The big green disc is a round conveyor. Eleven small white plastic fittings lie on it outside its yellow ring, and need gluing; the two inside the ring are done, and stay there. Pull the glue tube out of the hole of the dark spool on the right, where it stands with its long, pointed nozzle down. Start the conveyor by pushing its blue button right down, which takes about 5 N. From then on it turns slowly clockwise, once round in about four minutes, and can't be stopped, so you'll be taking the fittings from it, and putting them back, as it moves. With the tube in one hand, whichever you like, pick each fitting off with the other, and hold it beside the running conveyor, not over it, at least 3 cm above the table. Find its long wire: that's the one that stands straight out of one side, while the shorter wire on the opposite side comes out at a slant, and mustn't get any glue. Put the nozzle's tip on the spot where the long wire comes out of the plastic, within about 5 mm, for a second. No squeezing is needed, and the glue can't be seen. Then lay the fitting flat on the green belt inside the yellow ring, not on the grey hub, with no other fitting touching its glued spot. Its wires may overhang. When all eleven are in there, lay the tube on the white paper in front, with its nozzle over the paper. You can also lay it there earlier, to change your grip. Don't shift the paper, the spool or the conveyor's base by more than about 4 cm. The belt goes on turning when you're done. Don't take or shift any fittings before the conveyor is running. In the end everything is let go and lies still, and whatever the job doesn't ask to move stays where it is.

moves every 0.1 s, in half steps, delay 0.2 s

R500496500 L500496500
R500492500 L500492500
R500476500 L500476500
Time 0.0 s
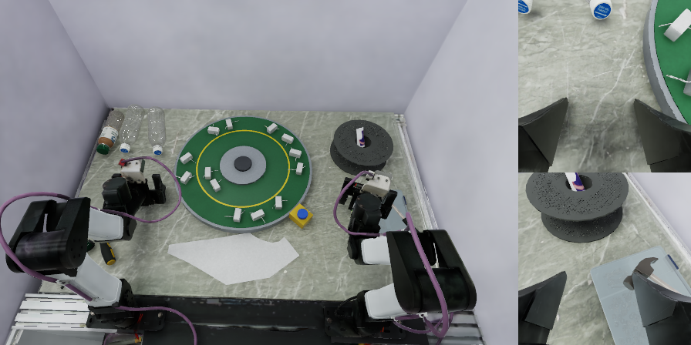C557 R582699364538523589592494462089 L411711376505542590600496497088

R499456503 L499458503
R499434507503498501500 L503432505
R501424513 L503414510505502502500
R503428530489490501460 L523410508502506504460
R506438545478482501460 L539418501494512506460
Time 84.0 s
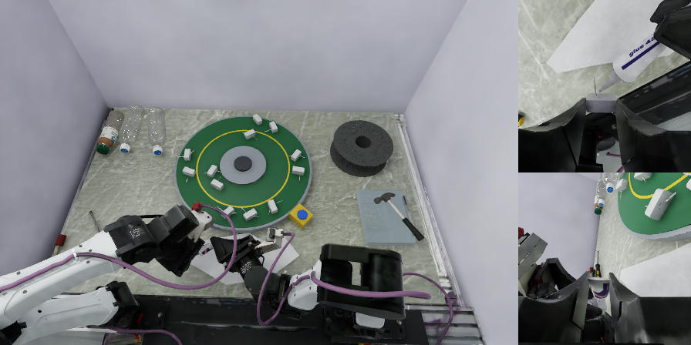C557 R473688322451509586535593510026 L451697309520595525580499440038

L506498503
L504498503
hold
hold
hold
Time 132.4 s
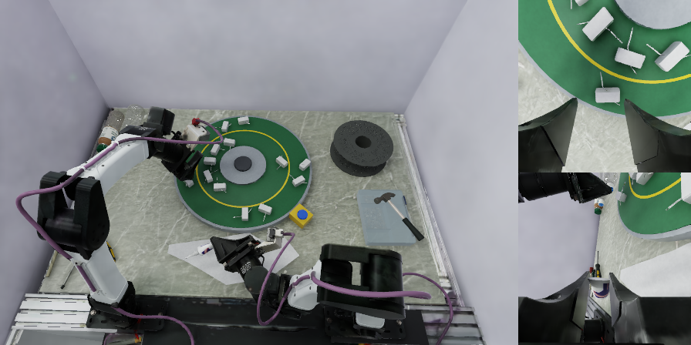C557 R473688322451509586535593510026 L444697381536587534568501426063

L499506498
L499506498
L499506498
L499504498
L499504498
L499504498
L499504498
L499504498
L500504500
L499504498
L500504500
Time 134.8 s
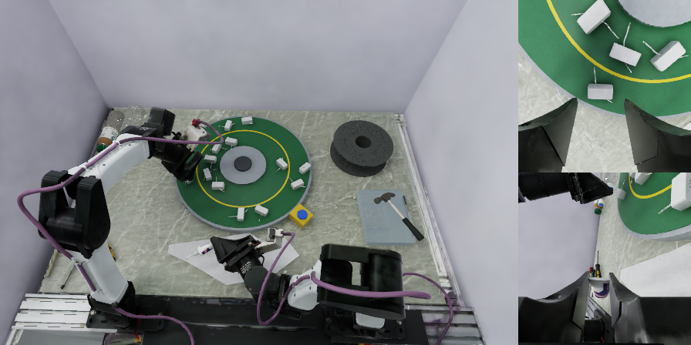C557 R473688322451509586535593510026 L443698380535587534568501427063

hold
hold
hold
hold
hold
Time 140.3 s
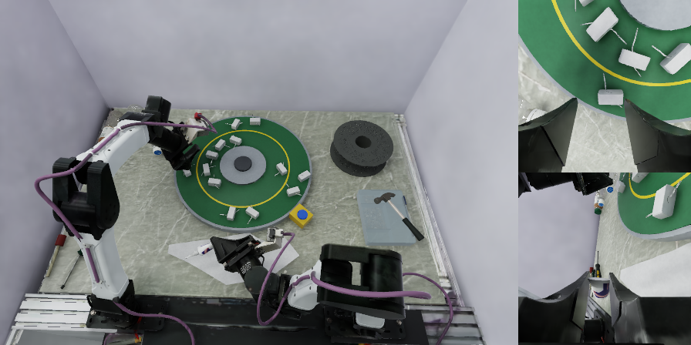C557 R473688322451509586535593510026 L442698391542586529551504414063

L500496500
L500496500
L500496500
L500496500
L499498498498500501500
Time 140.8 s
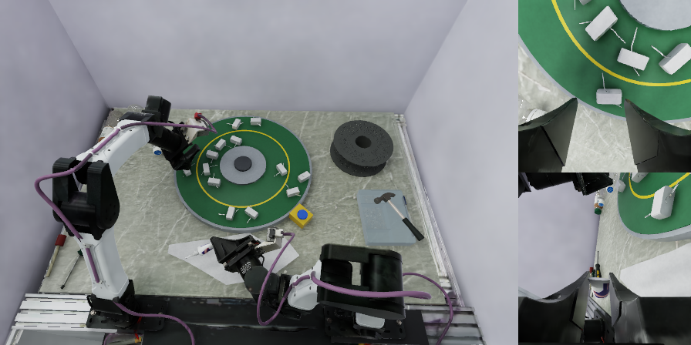C557 R473688322451509586535593510026 L442698391542586529551504414063

L499500498496502502500
L497514495490504503500
L496530493484506504500
L497544495483506502500
L498560496485506502500
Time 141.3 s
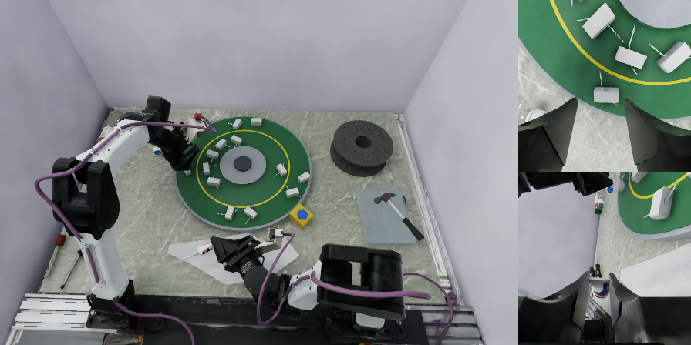C557 R473688322451509586535593510026 L441698391542586528550504413063

L498556492488504502500
L497544495491502500500
L498536496494502501500
L498534501
L499536503496502500495
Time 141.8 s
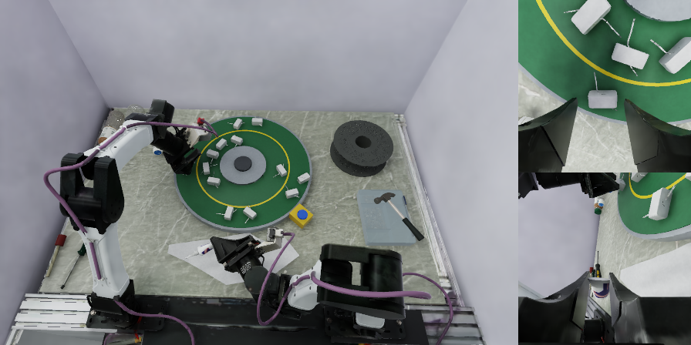C557 R473688322451509586535593510026 L441704390541588522548500412063

L499536503496500500495
L498534501496500500492
L498532501496500500495
L498528501495500498492
L497526504495500498495
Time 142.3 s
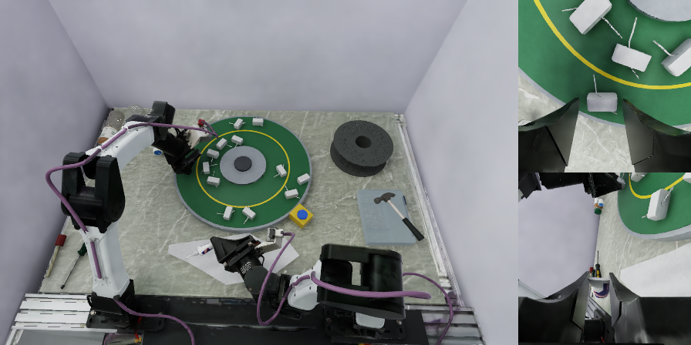C557 R473688322451509586535593510026 L441705391541588523548500412056

L496526502493500499490
L497524504496500500493
L498520505496500500460
L499516507497500499460
L498506505497500499462
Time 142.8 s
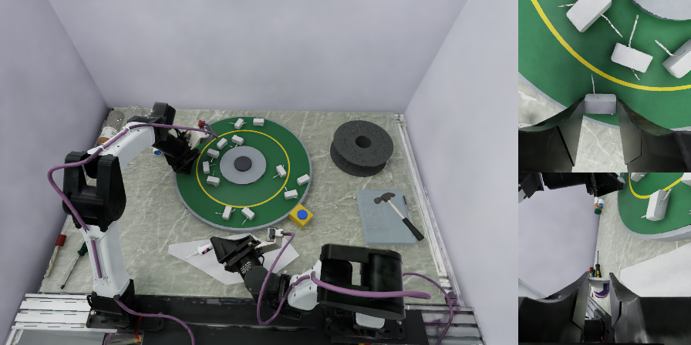C557 R473688322451509586535593510026 L441707391541589522548499412041

L498498505497500499462
L498460505497500499462
L498420505
L498398496496498500490
L497394479494496501490
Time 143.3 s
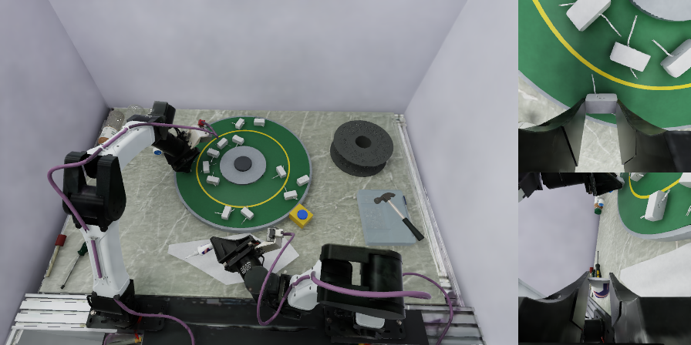C557 R473688322451509586535593510026 L441705391541589522548499412038

L495430441488492502490
L494454414489488504490
L494474398491486505490
L495490395492484507490
L499502407497484506490
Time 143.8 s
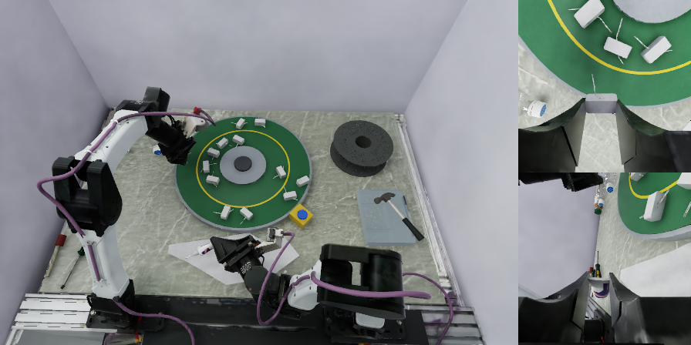C557 R473688322451509586535593510026 L441692389541589522549498413038

L501508419501484506490
L500510422501482506490
L499508428504482507490
L500506429504480507490
L499508428504482507490
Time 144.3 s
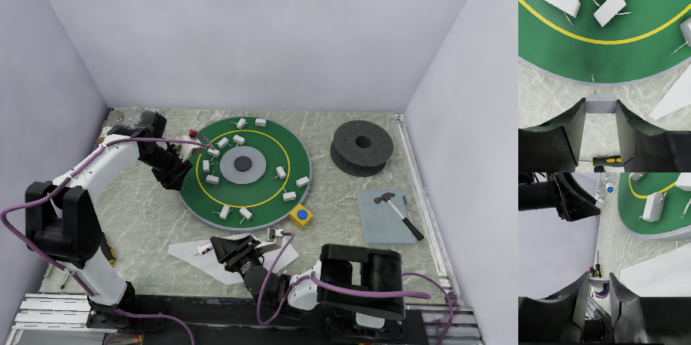C557 R473688322451509586535593510026 L440693367538591518555493417038

L498506426504480507490
L497502424502480508490
L497500424502480508490
L497498424502480508490
L493502421500480509490
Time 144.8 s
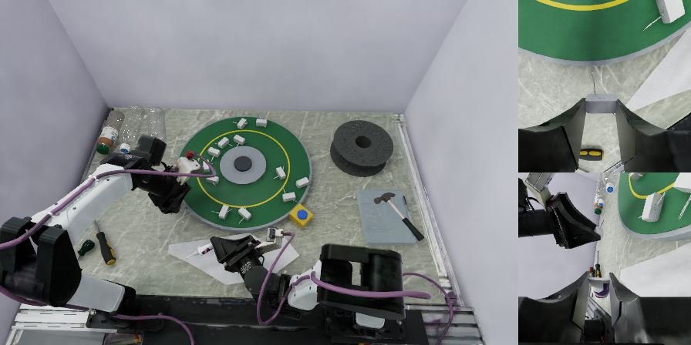C557 R473688322451509586535593510026 L440695348534592521563495422038

L492504420498480508490
L490504416498478508490
L489506410494478510490
L487508407492478511490
L486508405492476511490
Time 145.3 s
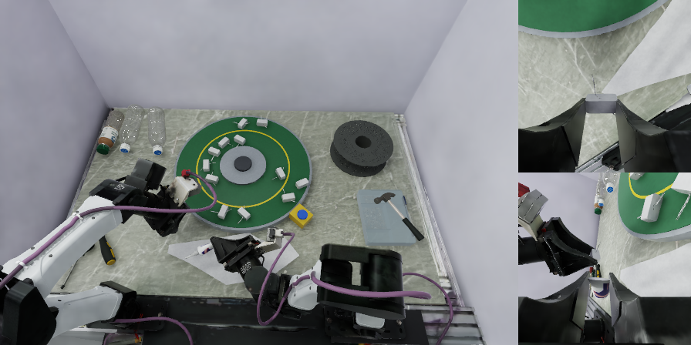C557 R473688322451509586535593510026 L441695332531592525568497427038

L484512404491476512490
L482512409491476512490
L482510434492478511490
L491514450493476513490
L500516459493476513490
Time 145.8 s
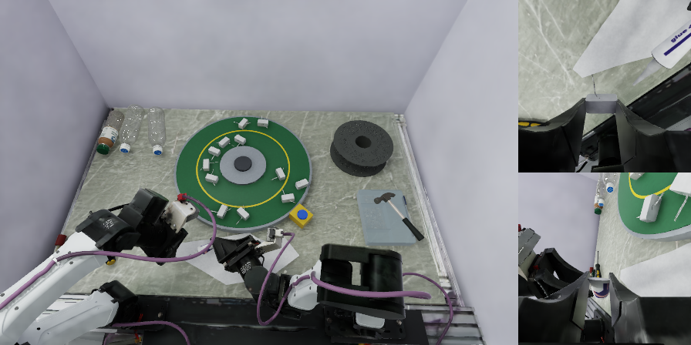C557 R473688322451509586535593510026 L442694314529592526573496431038

L501516470493480513490
L505512484497482511490
L506510499499482510490
L509512504501486511490
L513512507501490511490
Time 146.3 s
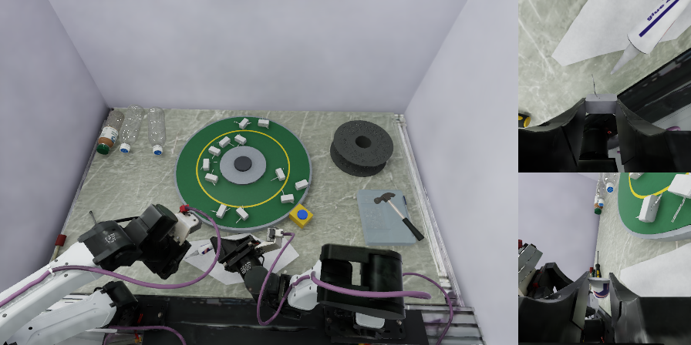C557 R473688322451509586535593510026 L444696307526593524577495436038

L514508513504490507490
L510504515506492506490
L513502516506492503490
L515500515506494503490
L516502516506494503490
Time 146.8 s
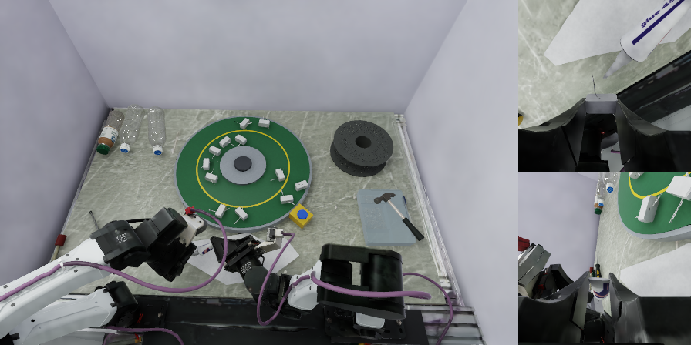C557 R473688322451509586535593510026 L446698306523595522578496438038

L511500517507494505490
L507498517507494505490
L504496516507494505490
L504496516506494503490
L504496516506496503490
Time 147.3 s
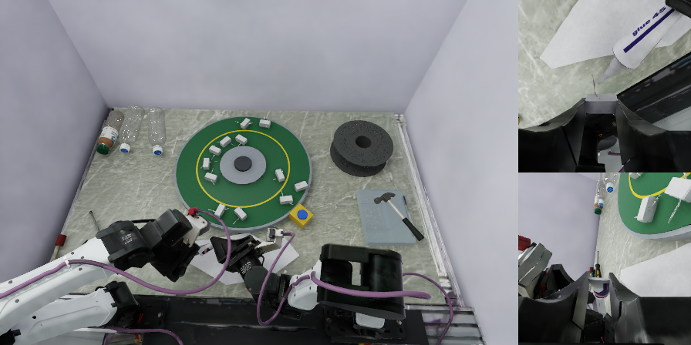C557 R473688322451509586535593510026 L448698306523595522579496438038

L504496516506496503490
L503496514506496503490
L504492511505498502490
L505492509
L503494505
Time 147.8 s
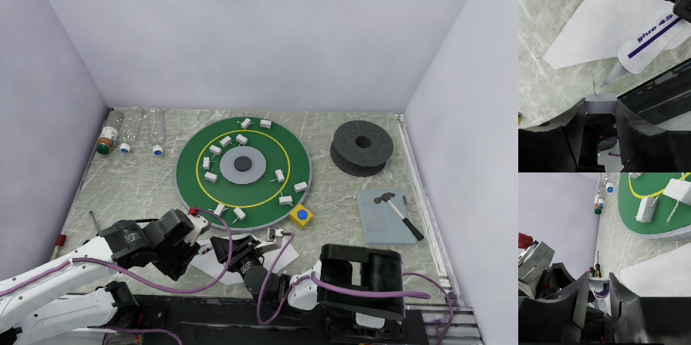C557 R473688322451509586535593510026 L448699307521595524580498440038

hold
hold
hold
L503500501
L508500502
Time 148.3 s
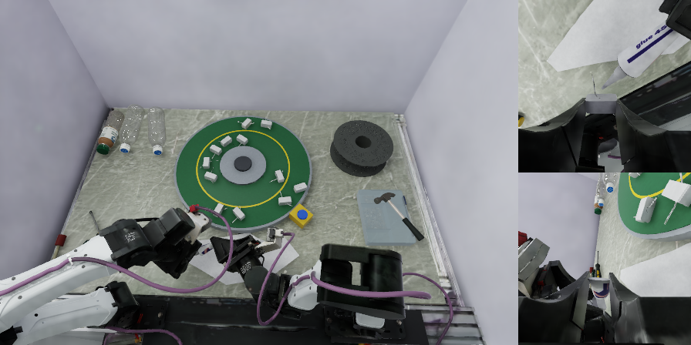C557 R473688322451509586535593510026 L449698308521594526580499440038

L513498507
L516496509
L519494510
L516496507
L509496504
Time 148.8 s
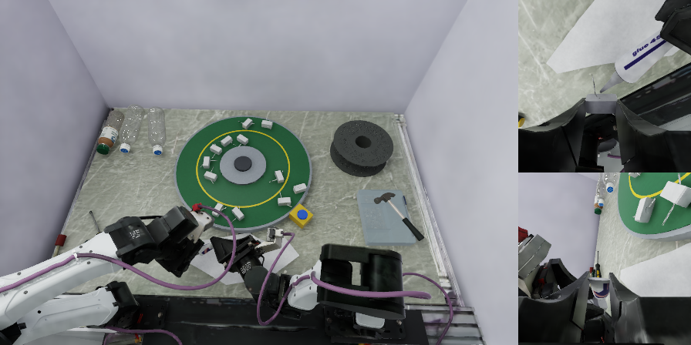C557 R473688322451509586535593510026 L450698309520595525580499440038

L504498503
hold
hold
hold
hold
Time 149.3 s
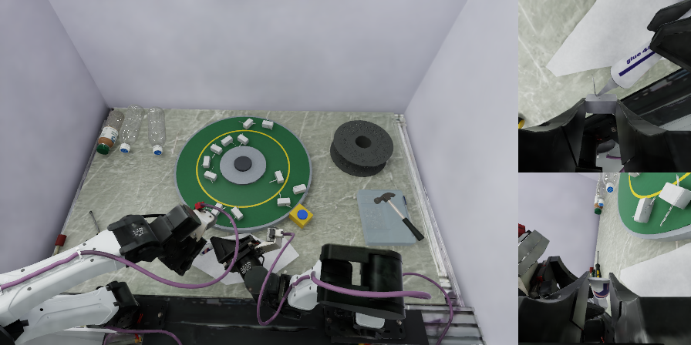C557 R473688322451509586535593510026 L452697309520595525580499440038

hold
hold
hold
hold
hold
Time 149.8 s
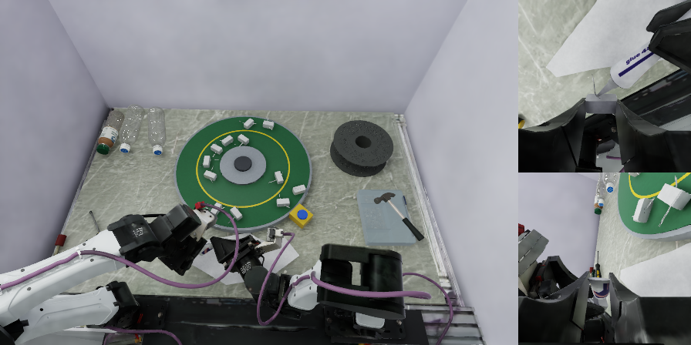C557 R473688322451509586535593510026 L452697310520594526580499440038

hold
hold
hold
hold
hold
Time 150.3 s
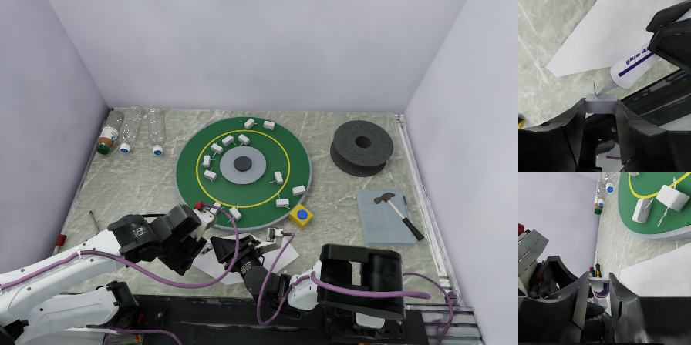C557 R473688322451509586535593510026 L452697310520594526580499440038

hold
hold
hold
hold
L495500496
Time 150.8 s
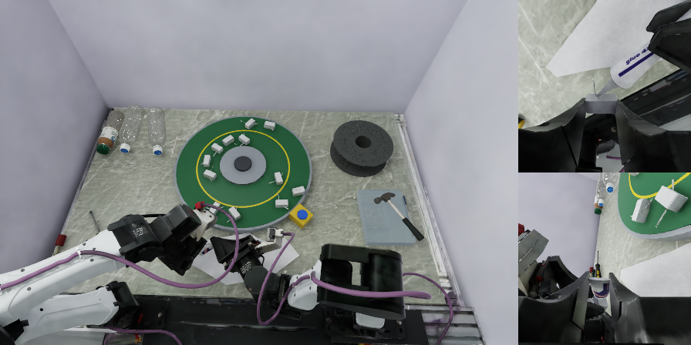C557 R473688322451509586535593510026 L452697310520594526580499440038

L490500494
L465502487
L442504477
L424510474497496504490
L414518468491492509490
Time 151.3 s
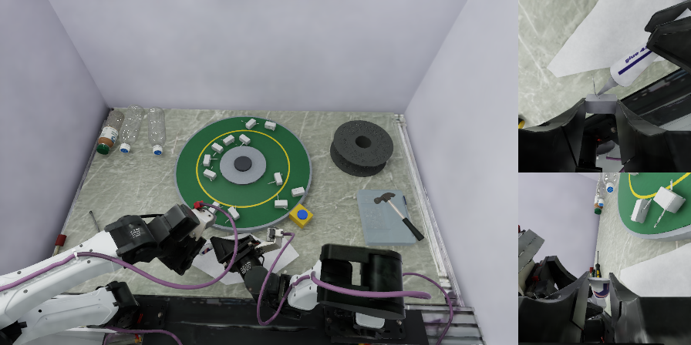C557 R473688322451509586535593510026 L451696310523593528580498440038

L434524493486482512490
L457526517483474514490
L478524544482468512490
L496518564484464509490
L513502582495460503490
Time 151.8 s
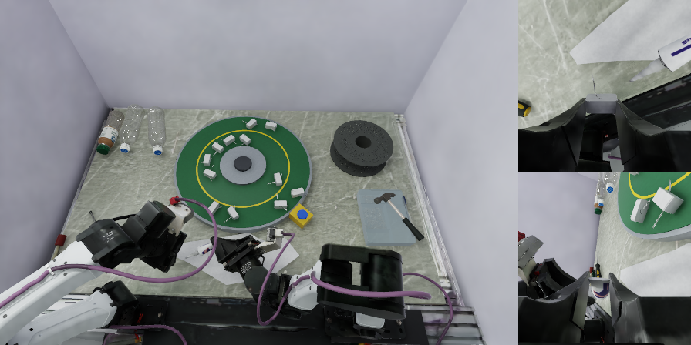C557 R473688322451509586535593510026 L441696312517593531588500452038

L522496590501458497490
L523494592504456498490
L519498592503452501490
L517500589504450503490
L518500586505448504490
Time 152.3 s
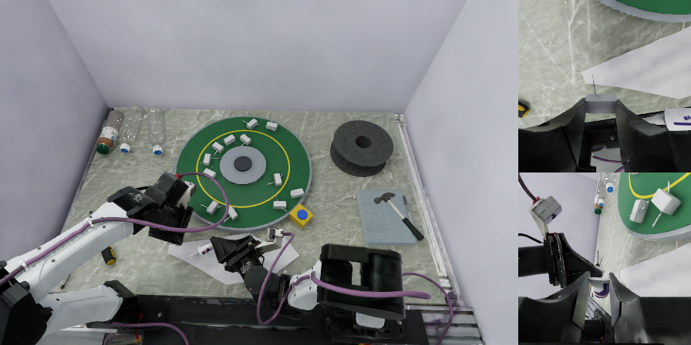C557 R473688322451509586535593510026 L443697325508596527596500472038

L518500586505448504490
L517502584505446504490
L517502584506446506490
L517504580506446506490
L517504577506446506490
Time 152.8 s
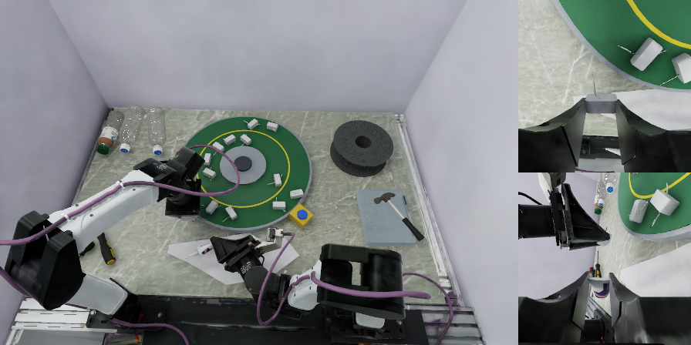C557 R473688322451509586535593510026 L450696343499595530600501500038

L515504569504446507490
L515506565503446510490
L516506562503446510490
L518516558503446510490
L518524554504448511490
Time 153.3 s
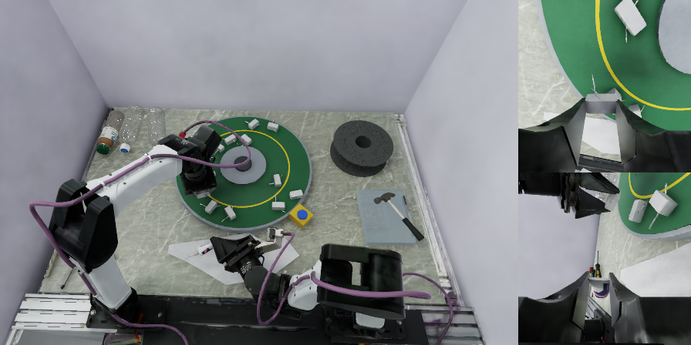C557 R473688322451509586535593510026 L458695363489593534594498534038

L515536540504450511490
L510546526504454511490
L498550505500466512490
L488548495500478512490
L483538489497488511490
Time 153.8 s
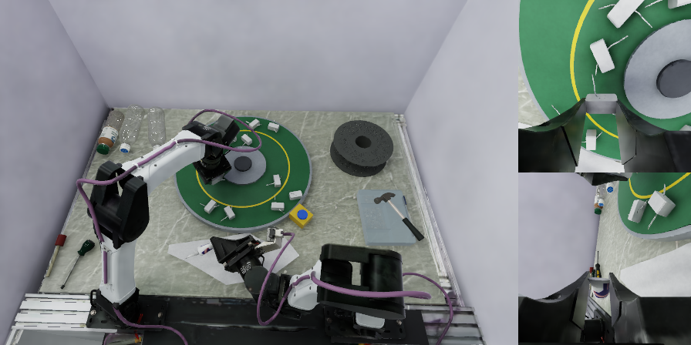C557 R473688322451509586535593510026 L465700376479591535580496559038

L484530488499494510490
L483532486497498511490
L481534483495498512490
L481532483495500512490
L482530485493500513490
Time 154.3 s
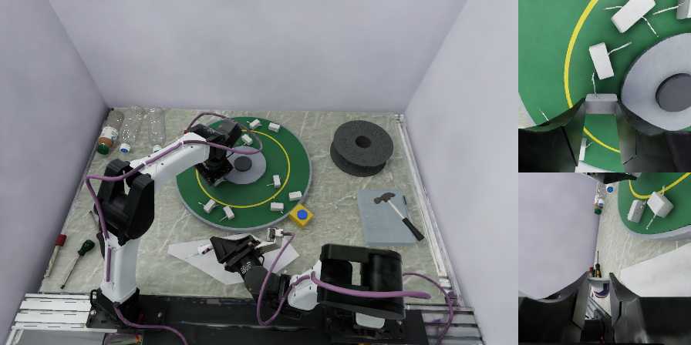C557 R473688322451509586535593510026 L466704377477591535576495565038

L481528483492500511490
L480524484492500511490
L481522486492500511490
L481522486492500511490
L481522486492500511490
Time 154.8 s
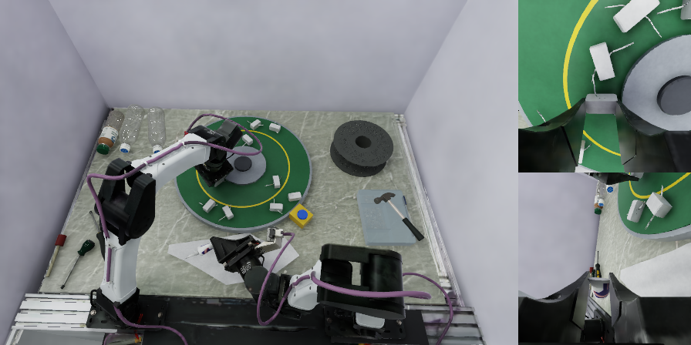C557 R473688322451509586535593510026 L466705377476591535576495565038

L481520486494500510490
L481518486494500510516
L479518487494500510516
L483514489496500509516
L486510492495500507500
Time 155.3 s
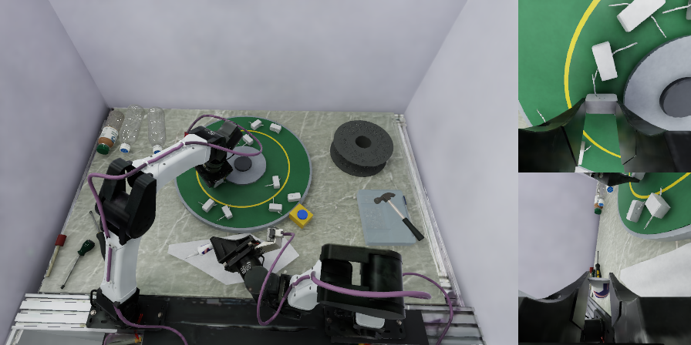C557 R473688322451509586535593510026 L465706377475591534576496565038

L492498493
L494488494
L498454496
L500424500
L502398504
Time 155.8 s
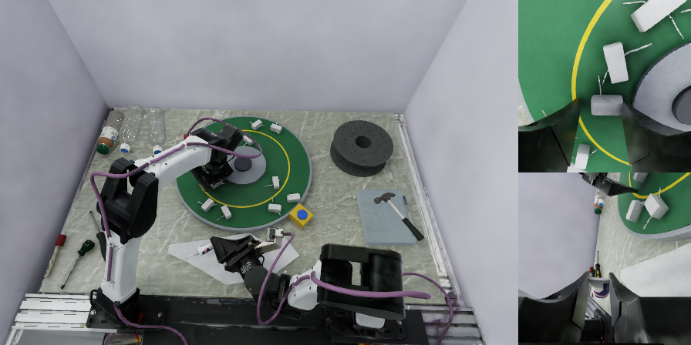C557 R473688322451509586535593510026 L463707375471590532576501565053

L500388500
L488408475504498498500
L477426453506496499500
L469454435508492498510
L470464437511492496510
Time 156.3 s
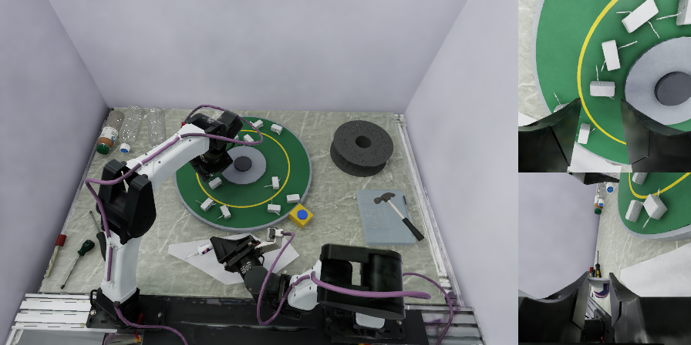C557 R473688322451509586535593510026 L463696375471590532575501566053

L481472449514492492507
L496476477518494490500
L503484489518494490500
L505488497518496490500
L506490494518496490500
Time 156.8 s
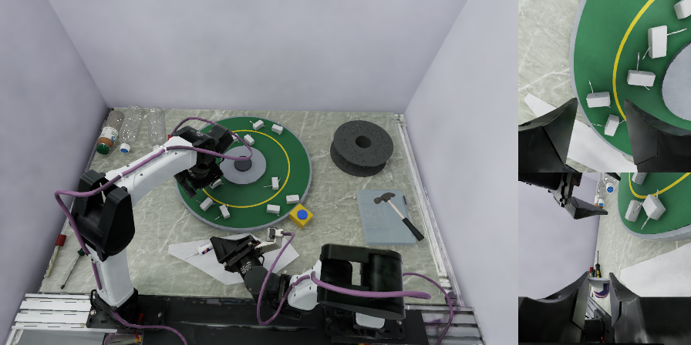C557 R473688322451509586535593510026 L456695363467590530573504568063

L505486497517496489500
L507480501517496489500
L510480506515498490500
L511484508515498490500
L511486508513498491500
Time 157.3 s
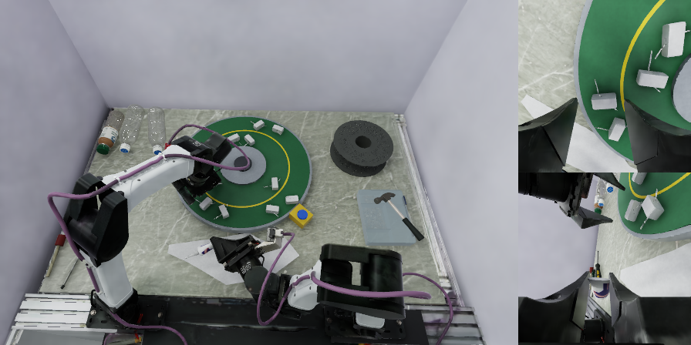C557 R473688322451509586535593510026 L454698360467589531572502570063

L513482507511498491500
L514476508513500491500
L514474508511500491500
L512474509511500491500
L511472508511500491500
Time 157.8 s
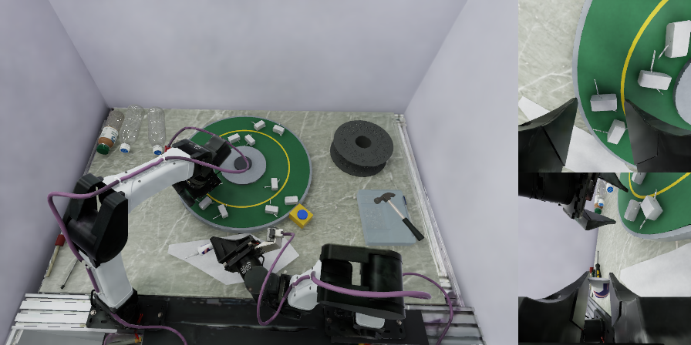C557 R473688322451509586535593510026 L454700360467589532571501570063

L511472508511500491500
L510474506510500492500
L506484503507500496500
L503496501
hold
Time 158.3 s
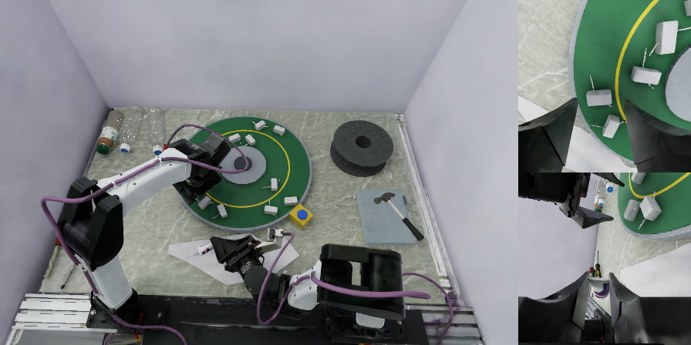C557 R473688322451509586535593510026 L455698361470588535571496570063

L500504500
L500504500
L500504500
hold
hold
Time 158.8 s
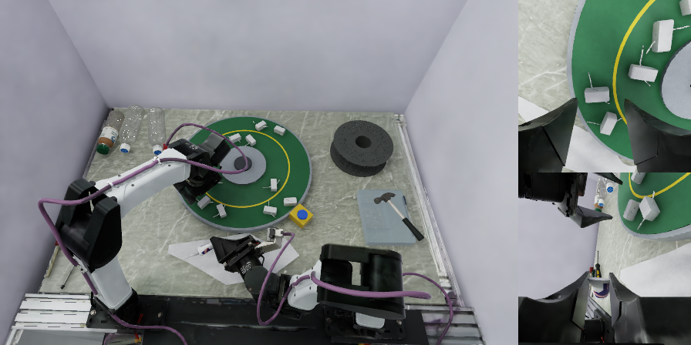C557 R473688322451509586535593510026 L456697361470588537571494570063

hold
hold
hold
hold
hold
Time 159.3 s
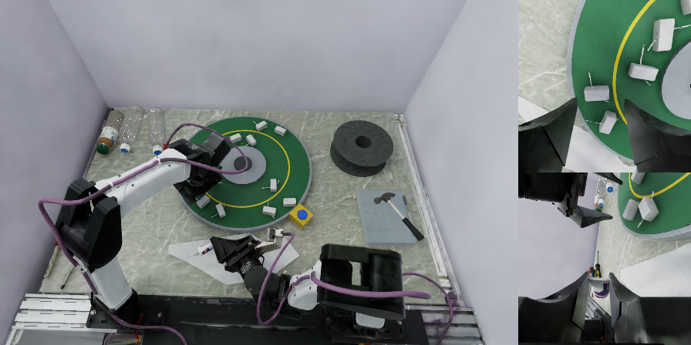C557 R473688322451509586535593510026 L456697361470588537571494570063

hold
hold
hold
hold
hold
